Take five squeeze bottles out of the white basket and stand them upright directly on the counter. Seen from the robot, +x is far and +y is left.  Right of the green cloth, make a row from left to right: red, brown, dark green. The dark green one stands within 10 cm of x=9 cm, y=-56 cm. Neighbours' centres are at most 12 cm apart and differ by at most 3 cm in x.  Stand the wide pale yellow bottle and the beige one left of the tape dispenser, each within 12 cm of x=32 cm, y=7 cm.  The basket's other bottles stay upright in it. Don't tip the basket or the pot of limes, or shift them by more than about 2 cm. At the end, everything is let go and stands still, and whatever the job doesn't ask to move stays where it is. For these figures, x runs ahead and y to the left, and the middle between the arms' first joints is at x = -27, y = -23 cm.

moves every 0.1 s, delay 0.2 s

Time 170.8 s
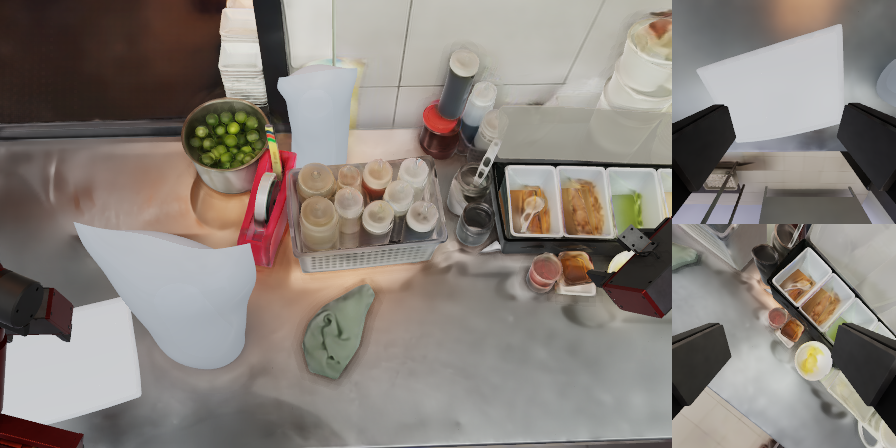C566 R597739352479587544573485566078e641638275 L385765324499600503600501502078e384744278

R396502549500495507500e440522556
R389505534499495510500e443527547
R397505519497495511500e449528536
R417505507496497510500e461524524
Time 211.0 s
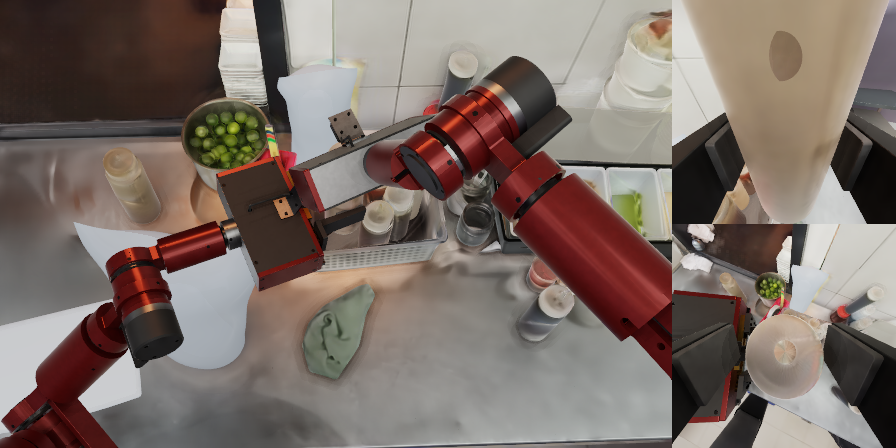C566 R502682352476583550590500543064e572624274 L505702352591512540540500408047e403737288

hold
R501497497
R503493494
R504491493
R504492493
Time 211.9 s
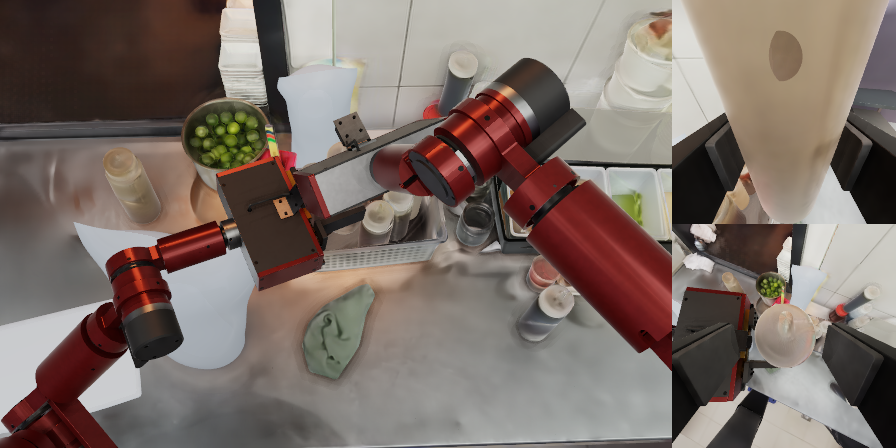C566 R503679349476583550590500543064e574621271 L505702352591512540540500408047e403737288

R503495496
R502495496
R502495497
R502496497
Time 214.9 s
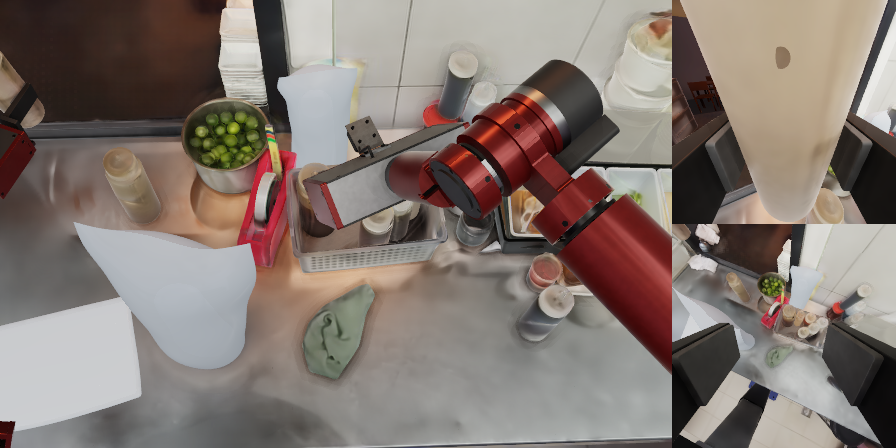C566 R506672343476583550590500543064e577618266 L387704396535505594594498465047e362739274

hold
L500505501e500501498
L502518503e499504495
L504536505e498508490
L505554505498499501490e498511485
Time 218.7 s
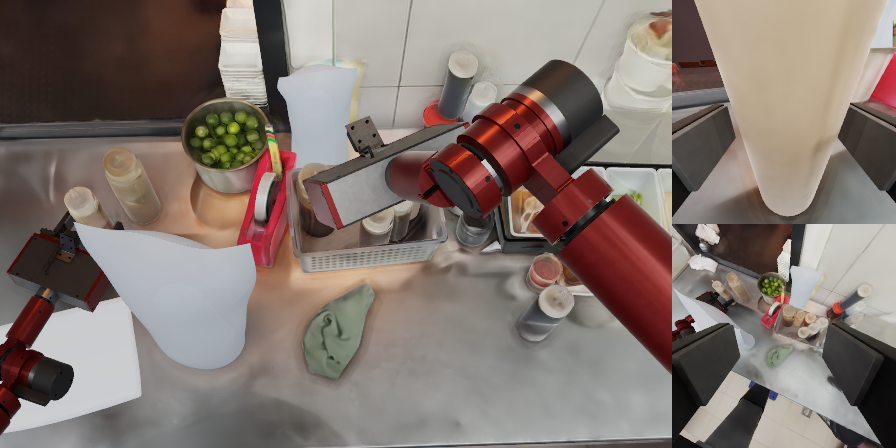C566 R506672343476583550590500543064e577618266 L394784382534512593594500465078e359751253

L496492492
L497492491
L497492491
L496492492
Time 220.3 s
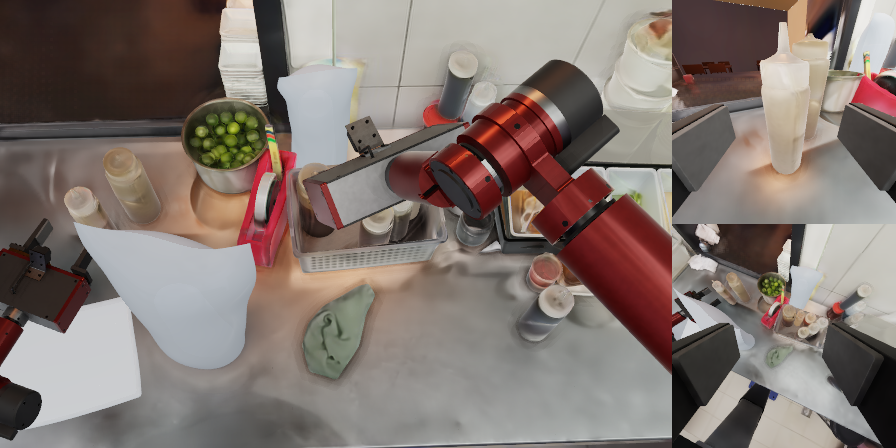C566 R506672343476583550590500543064e577618266 L389770369534512593594500465078e356752236

hold
R501504503500501500500e500501502
R505515512500505500500e497505507
R509530522499510499500e492511515
R512544530499513499500e488517522
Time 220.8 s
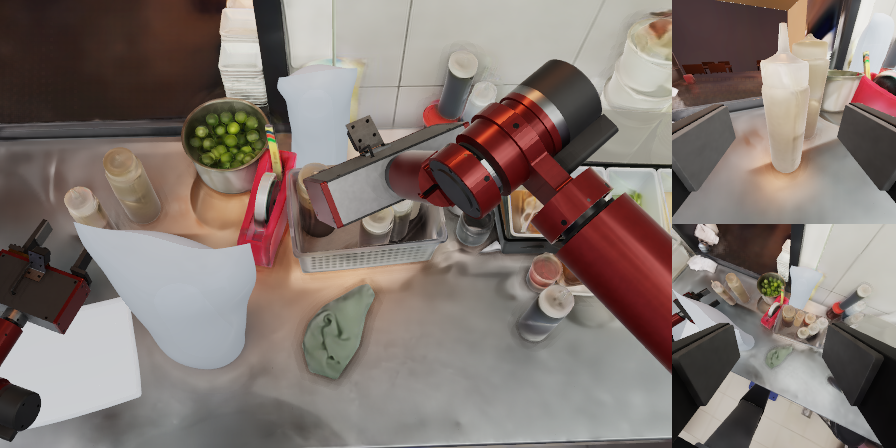C566 R508676347479583552593500538064e575620269 L389770369534512593594500465078e356752236

R514555534499515499500e486523527
R517564535500517498500e483528529
R516570533501517498500e481533530
R514573528501515498500e481536528
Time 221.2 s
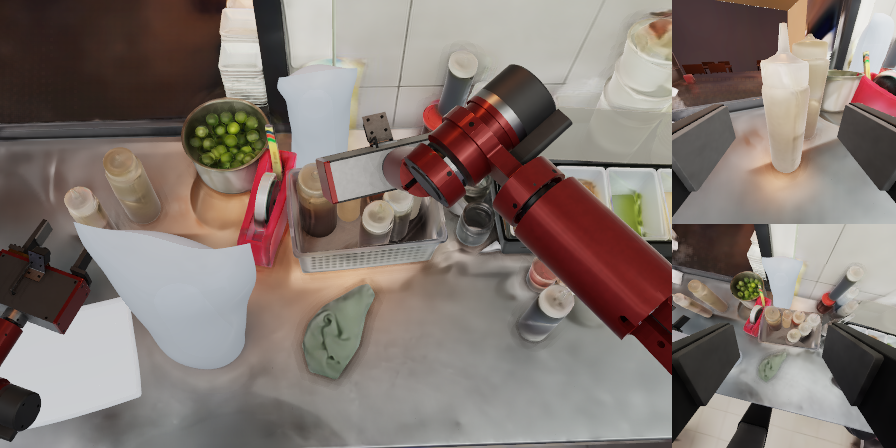C566 R514700362493583556599499514064e569629279 L389770369534512593594500465078e356752236

R511573523502512499500e482538525
R508570517502510500500e483538521
R504565510502508500500e484537517
R501557506502506500500e485534513
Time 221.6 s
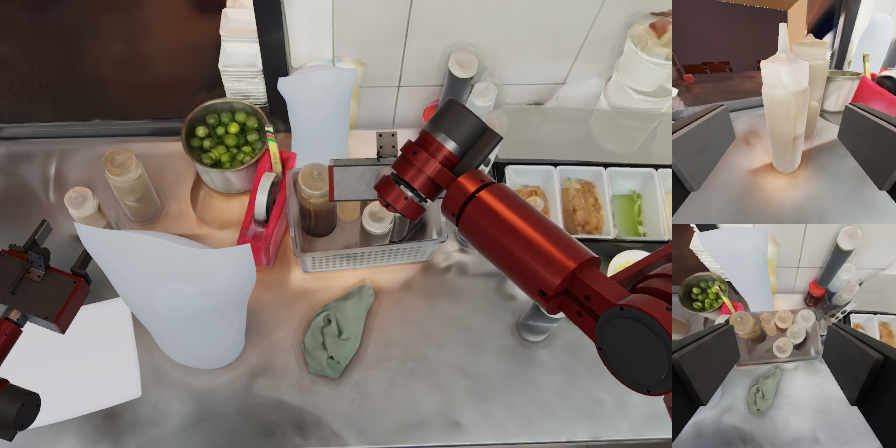C566 R518725372503581559600498497064e563642287 L389770369534512593594500465078e356752236

R499547502502504501500e488528509
R498535500502503501500e492521506
R498521498e495513503
R498508498e498505501
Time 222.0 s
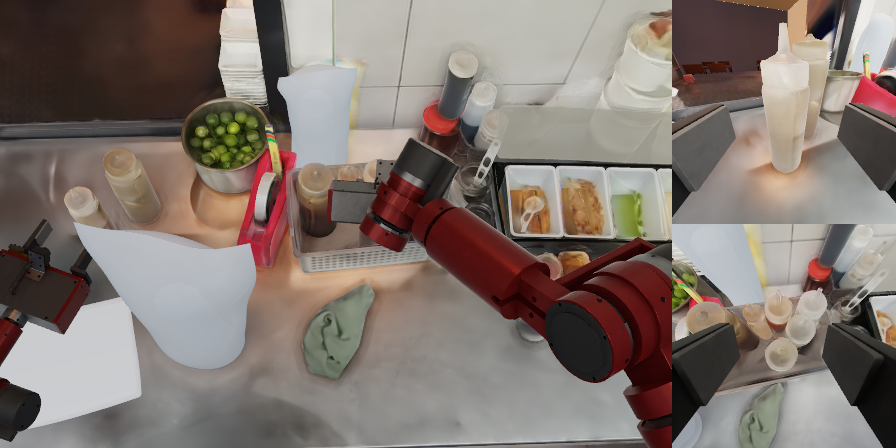C566 R518745374506579561599500490064e558653292 L389770369534512593594500465078e356752236

hold
hold
hold
hold
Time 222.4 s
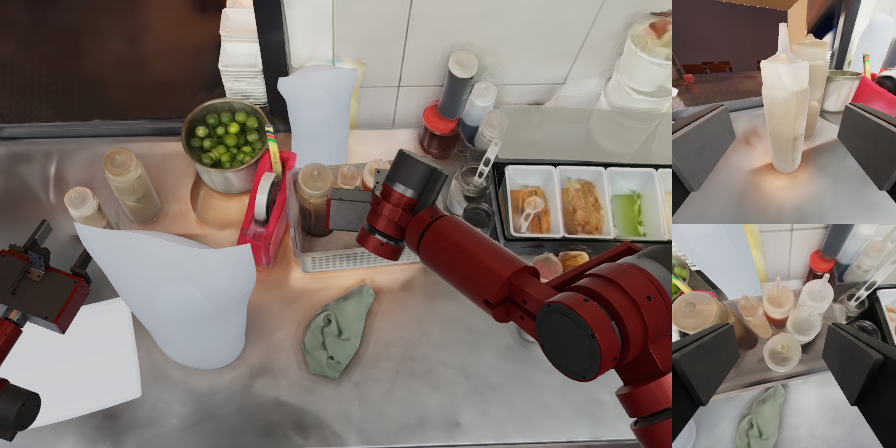C566 R518747373506579561599500490064e557656293 L389770369534512593594500465078e356752236

R500506501
R499511501
R499514500
R500514499
R500514499
R500514500
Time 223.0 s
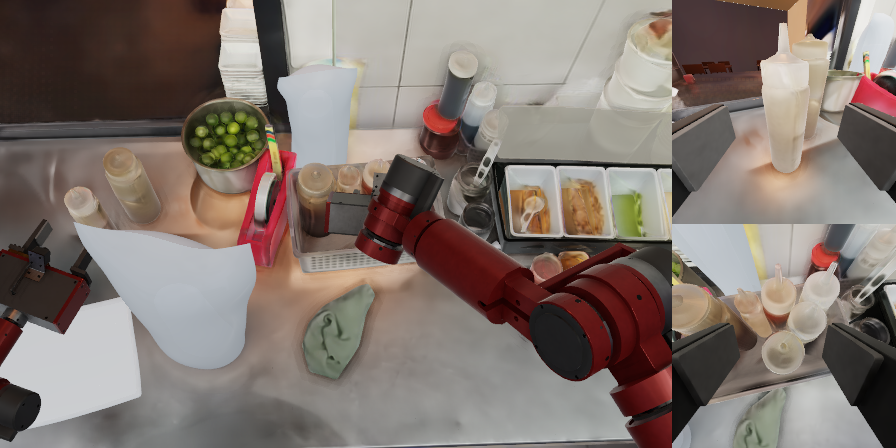C566 R518752373506579561599500490064e556659293 L389770369534512593594500465078e356752236

R500514500
R500514499
R500513499
R500513500
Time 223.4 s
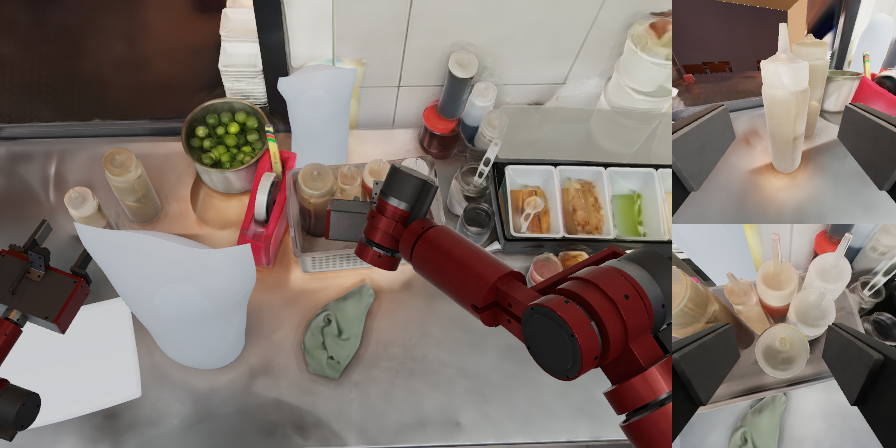C566 R518758373506579561599500490064e555662294 L389770369534512593594500465078e356752236

R500512500
R500511499
R500510499
R500509500
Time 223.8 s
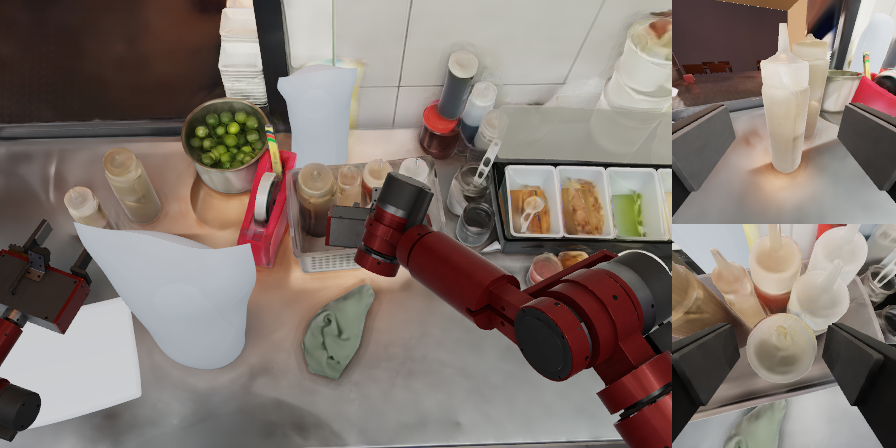C566 R518762373506579561599500490064e555666295 L389770369534512593594500465078e356752236

R500508500
R500508500
R500505500500500500460
R500502500500500500460
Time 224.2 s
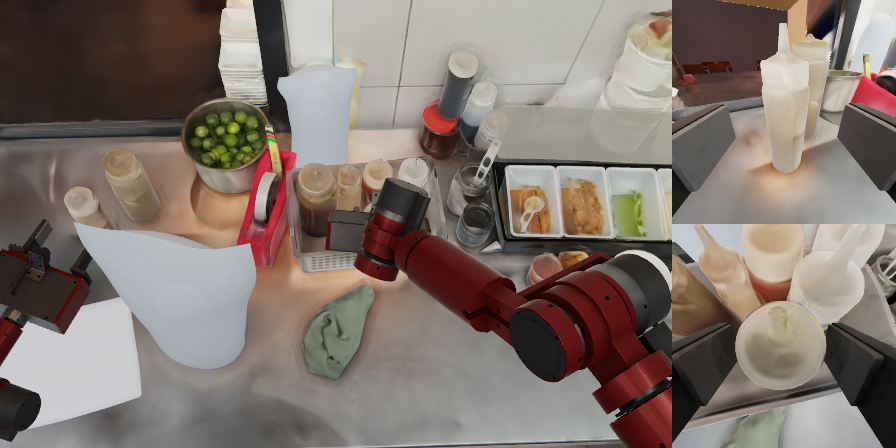C566 R518766373506579561599500490064e554668295 L389770369534512593594500465078e356752236

R500500500500500500460
R499500500500500500460
R499500500500500500460
R500494500
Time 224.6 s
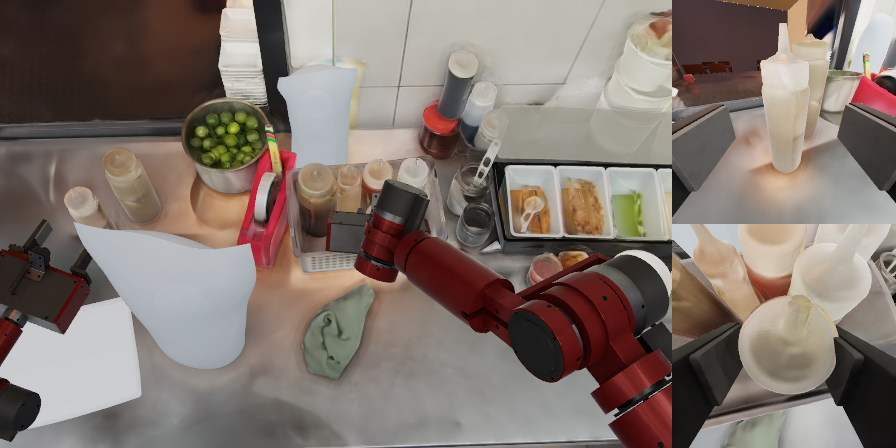C566 R518766373507579561599500490051e554668295 L389770369534512593594500465078e356752236

R500489500
R500486500
R500485500
R500485501e506490502
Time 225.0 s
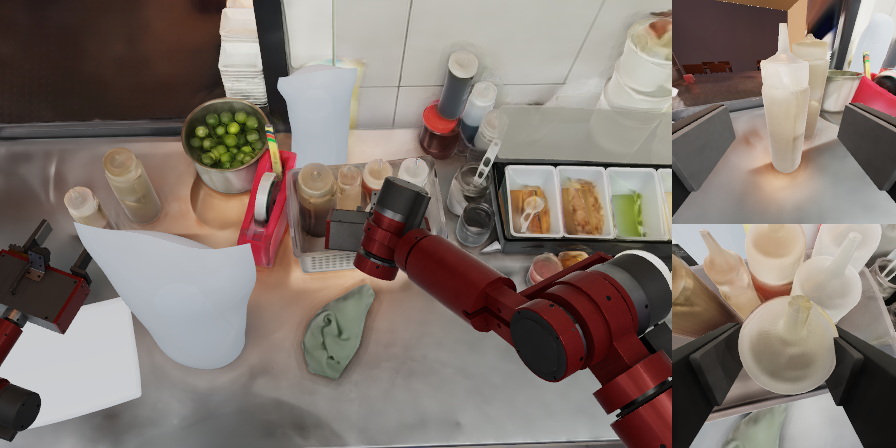C566 R518763373506579561599500490051e555666295 L389770369534512593594500465078e356752236

R501485501e507491502
R500486500
R500485501
R500486501
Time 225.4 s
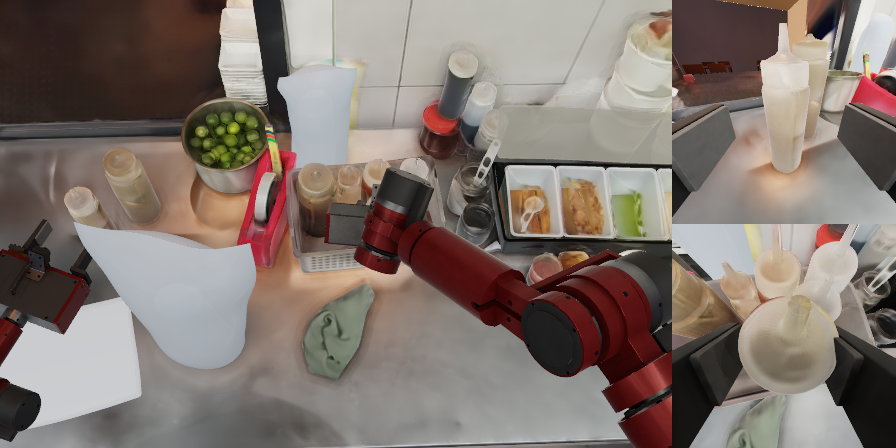C566 R518757373506579561599500490051e556662295 L389770369534512593594500465078e356752236

R500486501
R500485500
R501485500
R501485501
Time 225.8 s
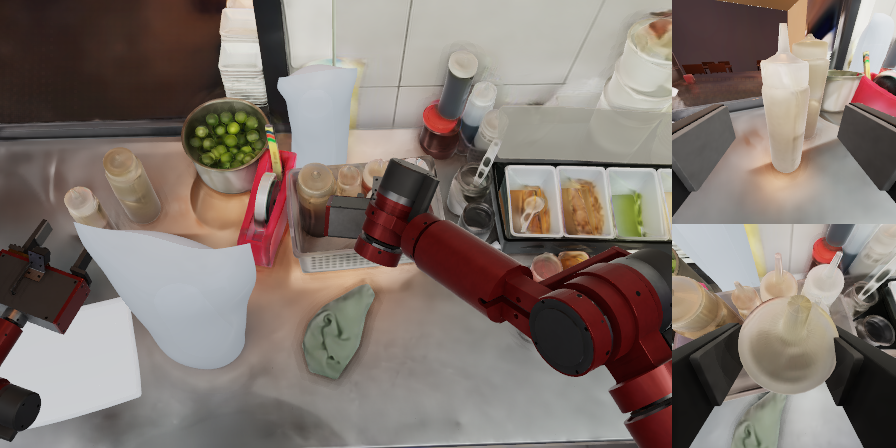C566 R518751373506579561599500490051e557658294 L389770369534512593594500465078e356752236

R500485501
R500485501
R500486501
R500486500
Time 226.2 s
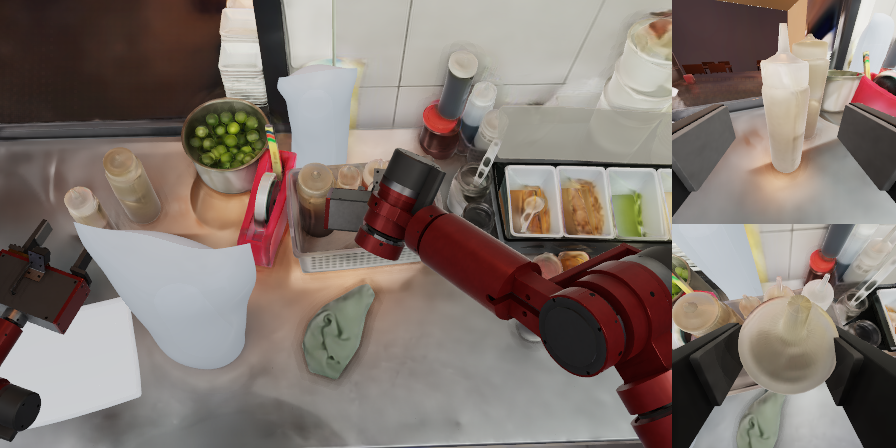C566 R518745373506579561599500490051e558655293 L389770369534512593594500465078e356752236

R500485500
R500485501
R500485501
R500485501
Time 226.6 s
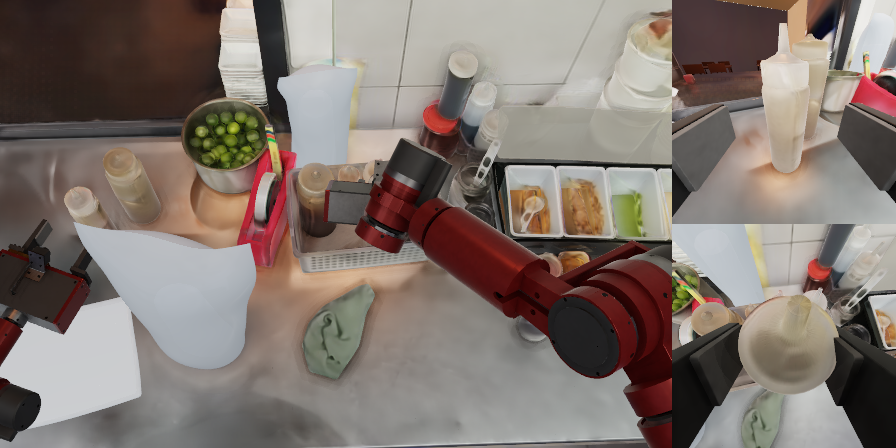C566 R518739373506579561599500490051e559651292 L389770369534512593594500465078e356752236

R501485501
R501486500
R500487500
R500492501
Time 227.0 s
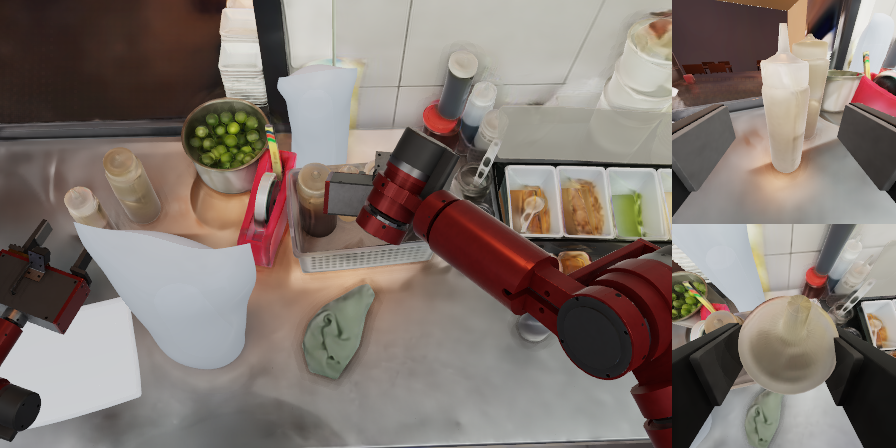C566 R518733373506579561599500490051e560649291 L389770369534512593594500465078e356752236

R500497501
hold
hold
R499500499500498500490e501498499
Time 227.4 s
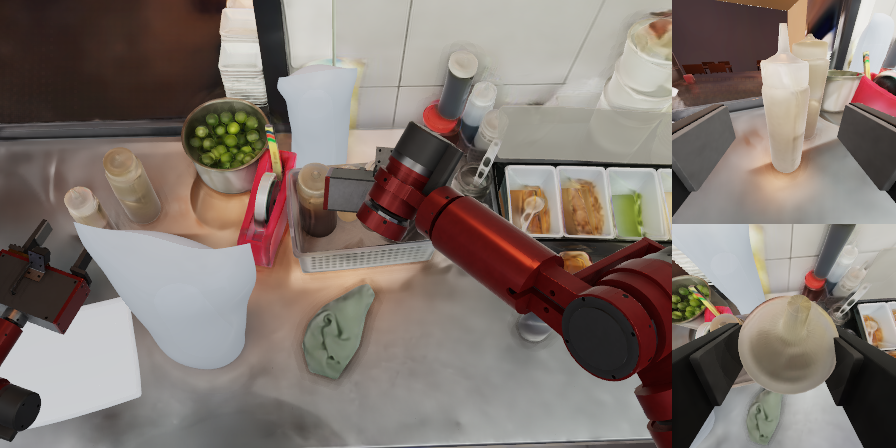C566 R518732373506579561599500490051e561647290 L389770369534512593594500465078e356752236

R497501494500494500490e502492496
R497503488501490499490e504485491
R501504482501488499490e505479486
R506504477500487499490e506476483
R513503476501488499490e506475480
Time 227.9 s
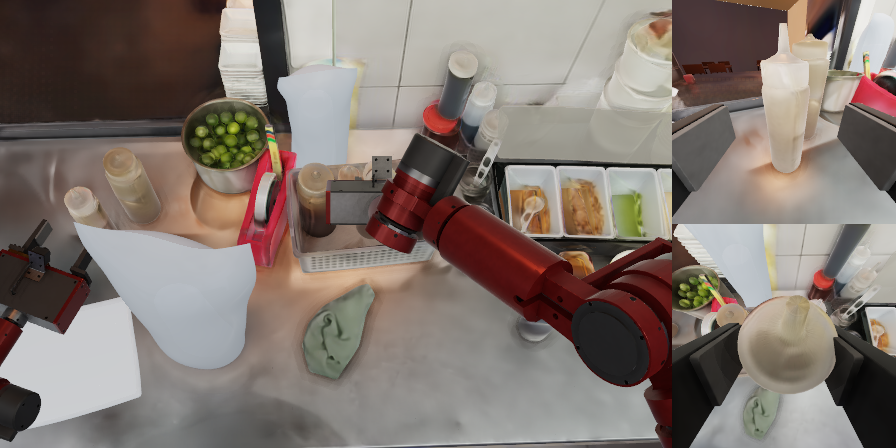C566 R516733368498579562600500504051e562642287 L389770369534512593594500465078e356752236

R517502476501491500490e506476480
R520501478501494501490e506480481
R518499483501497501490e505484484
R513499490e503491490
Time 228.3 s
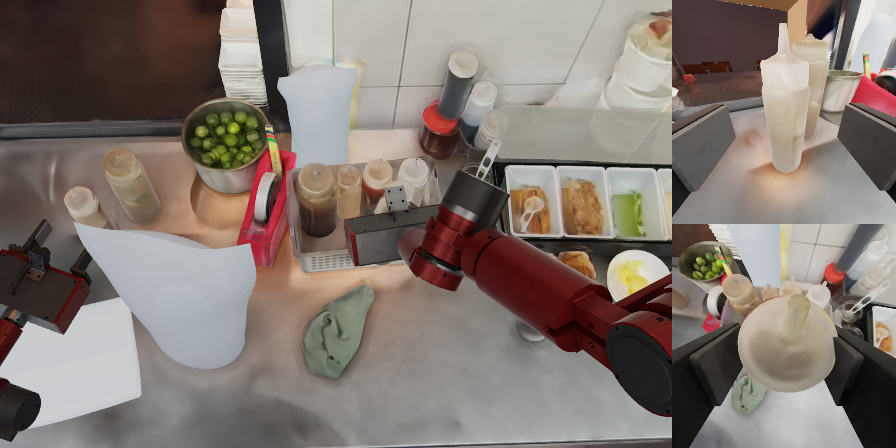C566 R522735357488578562598501519051e565633280 L389770369534512593594500465078e356752236

R505499497e501496496
hold
hold
hold
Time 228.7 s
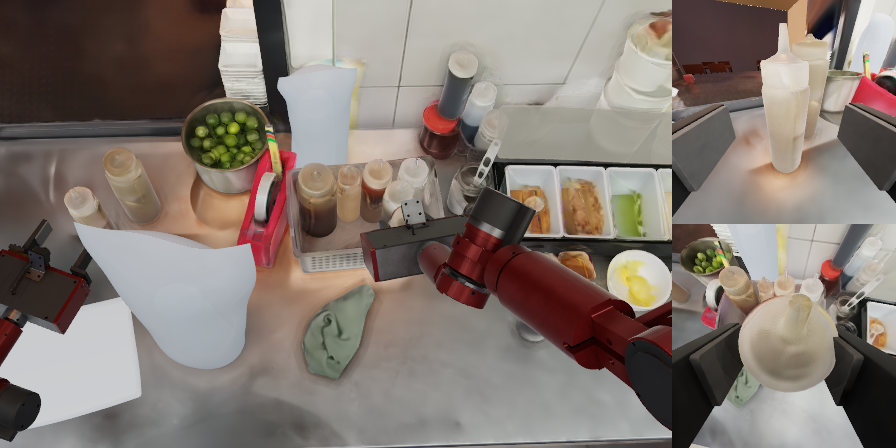C566 R525735355487578562598501519051e566630277 L389770369534512593594500465078e356752236

hold
R502503499500499500490e502500502
R507512495499497500490e502501503
R515523489498496500490e501503504
R524531485497495499490e500505505
R530536481497495499490e500507507
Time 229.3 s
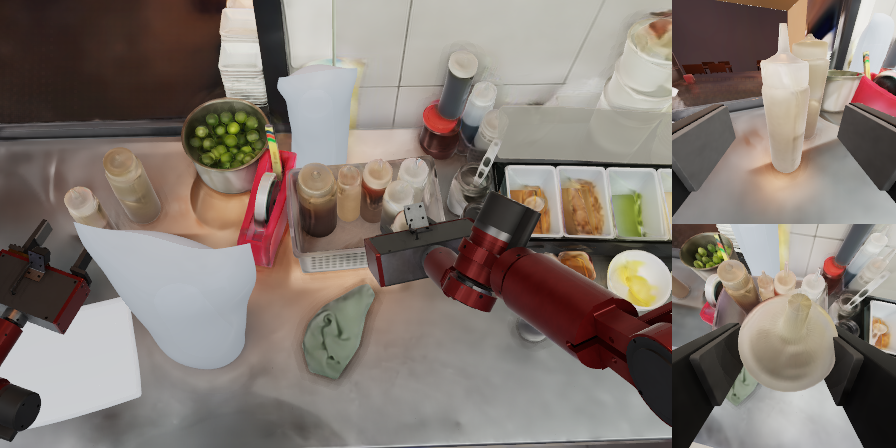C566 R528740353485578561597501523051e566631278 L389770369534512593594500465078e356752236

R537536478498496499490e500508507
R540533474498496499490e501508508
R543527474e502508508
R542521475500499500490e501508508
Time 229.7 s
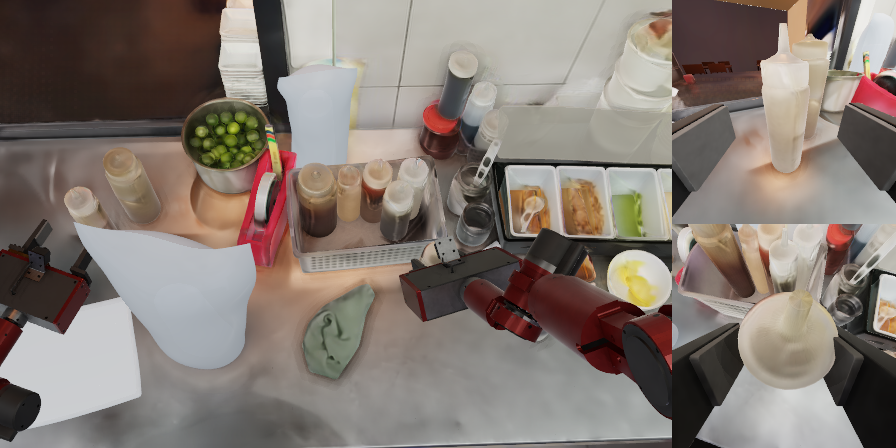C566 R542754344480580557595501531051e566634281 L389770369534512593594500465078e356752236

R539515478e501508507
R534509481501501499490e501506506
R526505486e501505504
R516503492e501503503
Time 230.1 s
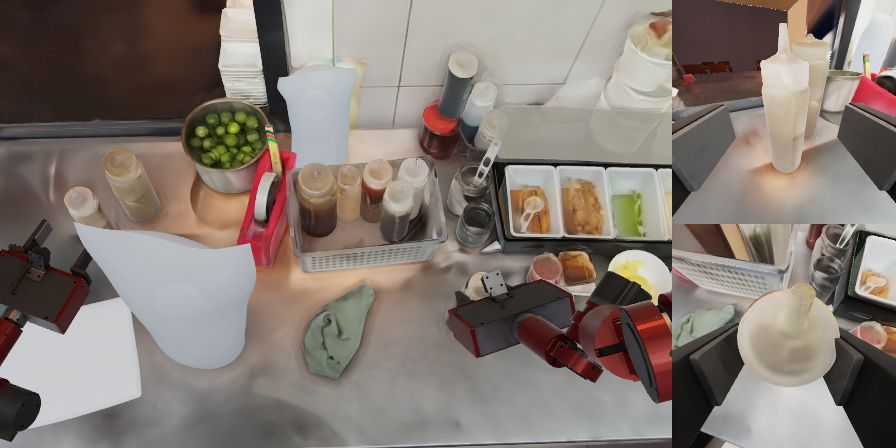C566 R558760336480579558595501532051e567637284 L389770369534512593594500465078e356752236

R506501497e501501501
hold
hold
hold
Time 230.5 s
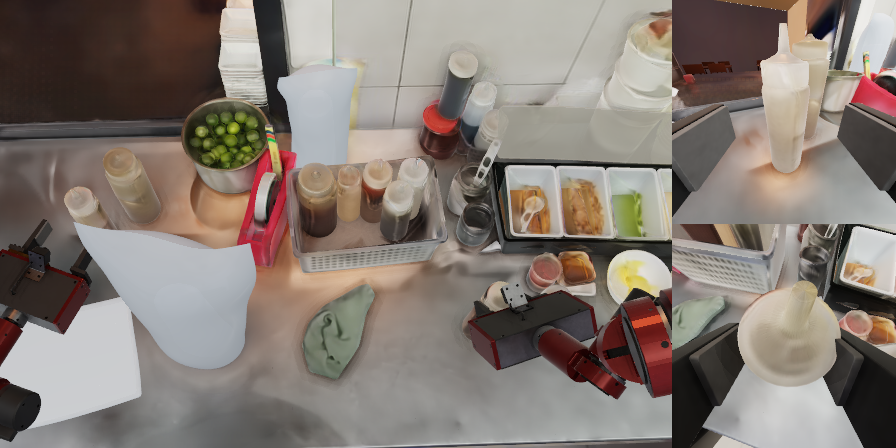C566 R562761334480579558595500531051e567638285 L389770369534512593594500465078e356752236

hold
R500505500
R500509500
R500511499
R500510500
R500508500
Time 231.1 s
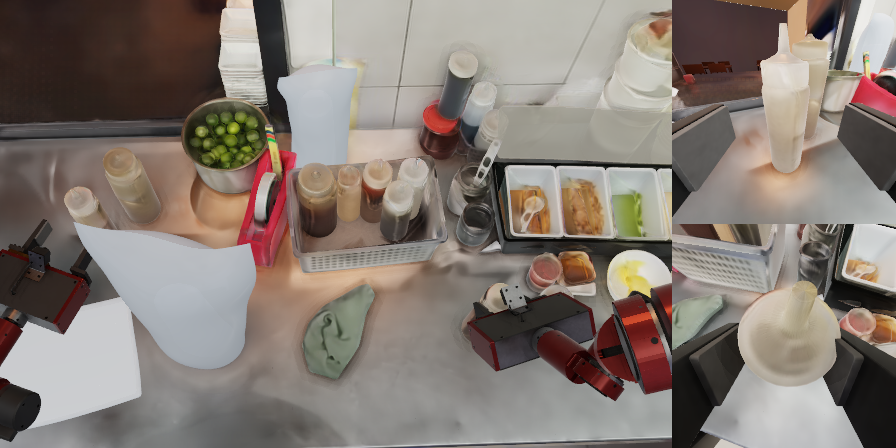C566 R562763334480579558595501531051e566640286 L389770369534512593594500465078e356752236

R500506499e492508501
R500506499e492508501
R500506500
R500504500501500499519
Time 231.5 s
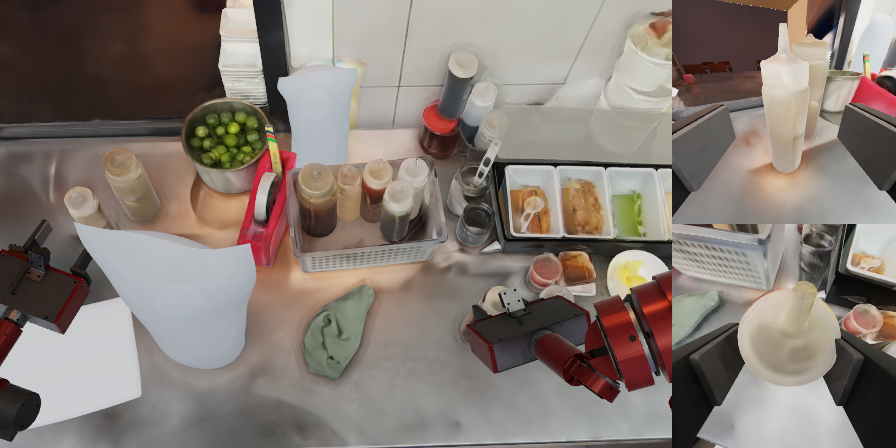C566 R562766334480579558595501531051e563643287 L389770369534512593594500465078e356752236

R500501500501500499519
R500500499500500500514
hold
hold
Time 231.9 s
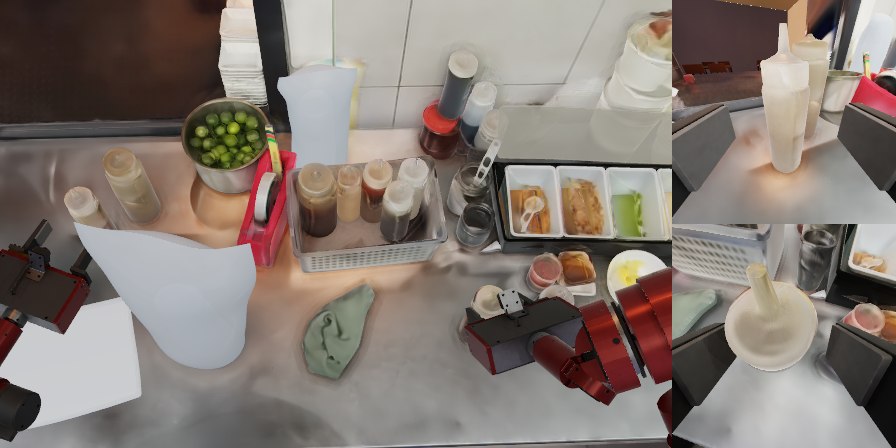C566 R562767334481579559595500531069e562645287 L389770369534512593594500465078e356752236

hold
R500495500
R500490500
R500487501
R500487501
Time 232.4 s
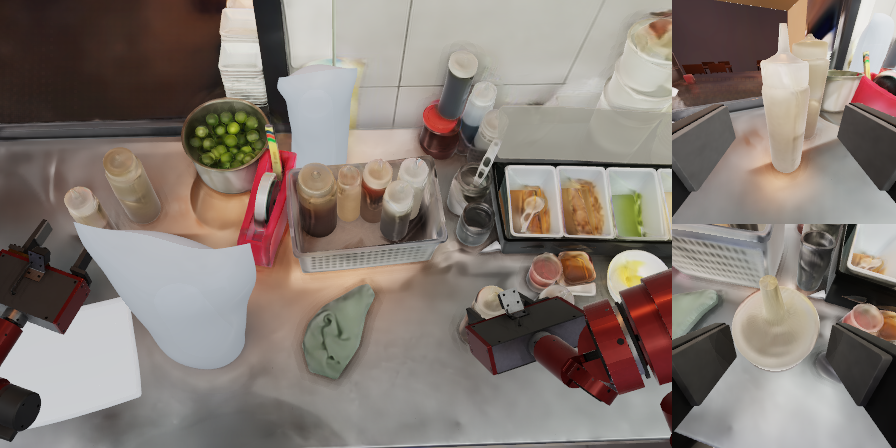C566 R562765334481579559595500531069e563643286 L389770369534512593594500465078e356752236

R500486501
R500486501
R500487501
R500487501
